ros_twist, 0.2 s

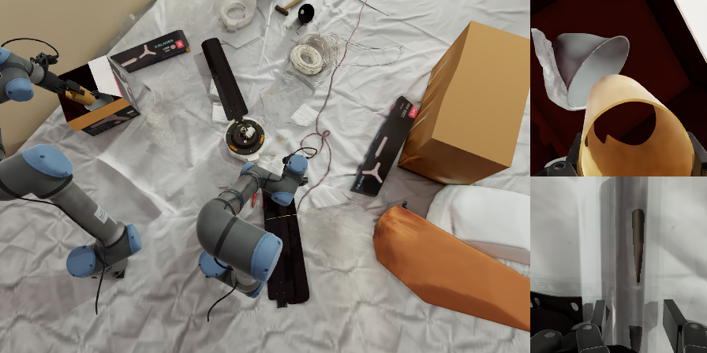R 341 -570 24, 0 0 -100, 6 -100 0, 44. L 731 405 220, 16 -26 -95, -9 -96 25, 67. Camera -15 -449 1318, 30 0 -95, -1 -100 0

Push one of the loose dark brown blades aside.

right_twist: {linear: {x: -0.042, y: -0.002, z: 0.000}, angular: {x: 0.00, y: 0.00, z: 0.00}}
right_gripper: {position: 0.044}
left_twist: {linear: {x: 0.001, y: 0.002, z: -0.006}, angular: {x: 0.00, y: 0.00, z: 0.00}}
left_gripper: {position: 0.028}
